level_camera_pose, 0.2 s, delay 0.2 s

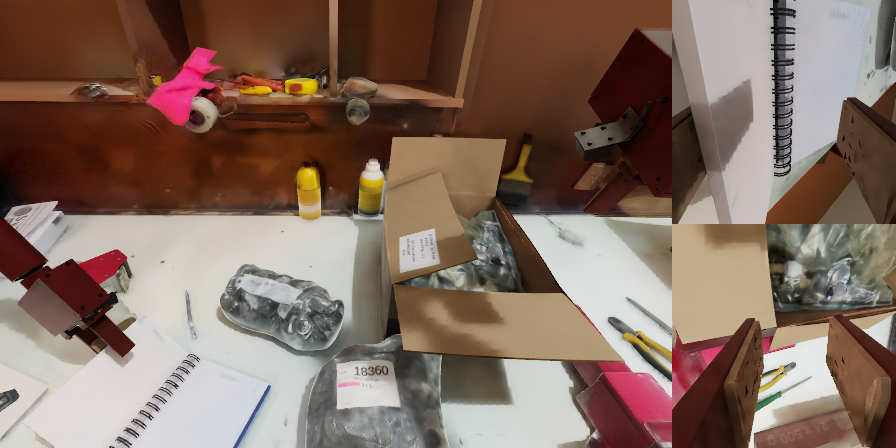R 291 161 322, 2 94 35, 7 -35 94, 27. L -341 433 315, 58 79 -21, 74 -62 -26, 51. Base. Camera 535, 0 54 84, 100 -1 0
R573540330502594535507465594027 L415608329558579479574438474051 B500500500

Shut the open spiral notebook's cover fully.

R573540331502594535507465594026 L433603322518598493592481467050
